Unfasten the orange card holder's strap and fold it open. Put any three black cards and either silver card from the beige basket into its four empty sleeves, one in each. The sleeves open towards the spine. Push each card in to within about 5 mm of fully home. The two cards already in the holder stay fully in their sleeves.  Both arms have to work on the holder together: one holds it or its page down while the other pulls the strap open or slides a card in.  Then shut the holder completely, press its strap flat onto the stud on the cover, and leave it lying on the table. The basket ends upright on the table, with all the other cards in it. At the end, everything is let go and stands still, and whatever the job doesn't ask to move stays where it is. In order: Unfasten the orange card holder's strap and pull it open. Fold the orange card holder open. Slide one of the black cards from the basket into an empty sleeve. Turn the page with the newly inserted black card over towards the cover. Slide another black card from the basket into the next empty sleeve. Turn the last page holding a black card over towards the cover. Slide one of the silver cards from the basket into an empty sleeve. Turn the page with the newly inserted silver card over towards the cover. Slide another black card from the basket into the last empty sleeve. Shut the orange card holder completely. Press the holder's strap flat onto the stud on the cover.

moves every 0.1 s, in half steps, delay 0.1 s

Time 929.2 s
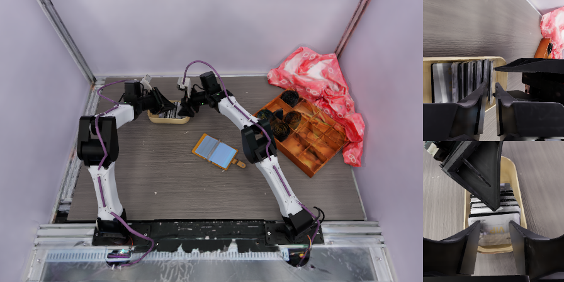C561 R459729417408537510512504599049 L454727420561551560564423499014

R504500500 L498508501
R504500500 L500508500
R504500500 L500508500
R504498500 L502508499
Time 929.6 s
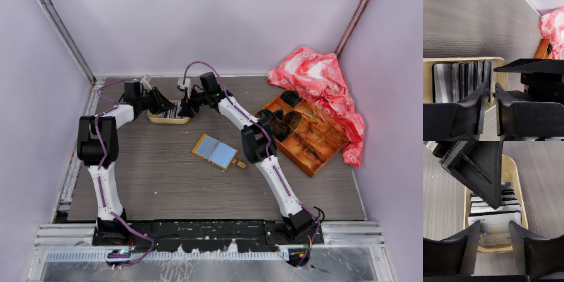C561 R458730417407537509512504599049 L453727420561550561564423498014

R504496500 L502508499
R503496501 L502508499
R502496499 L502508499
R503496501 L502508499
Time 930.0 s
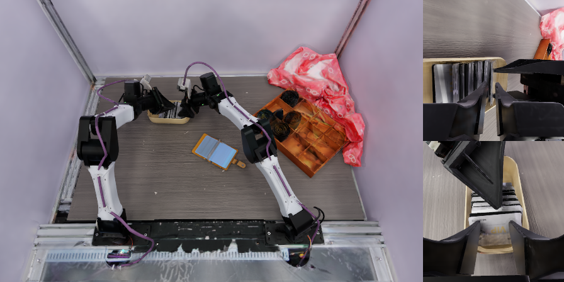C561 R458730417407536509511504599049 L453727420561550561564423498014

L502506499
hold
hold
hold
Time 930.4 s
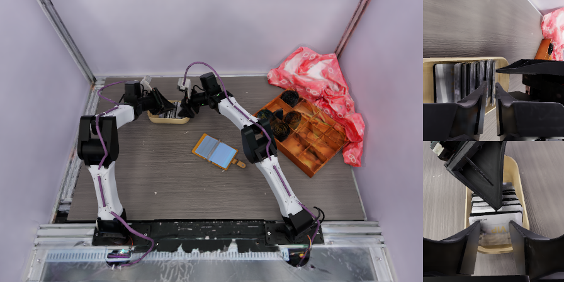C561 R459730416407537509511505599049 L453728420561551561564423499014

hold
R499496503
R499496503
R497498502
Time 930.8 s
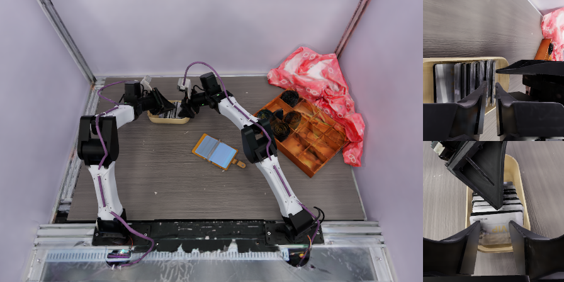C561 R459730416408537509511505599049 L453728420561551561564423499014

R495498503
R491498504
R492498505502502503500
R488496508
R485494507
R485496507
R485496507
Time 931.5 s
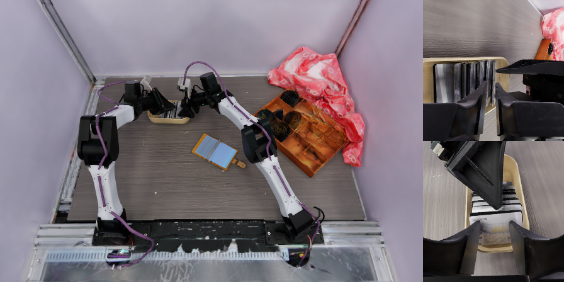C561 R459729417408537509512504599049 L453728420561551561564423499014

R486500504
R488504503
R487508501
R489508502
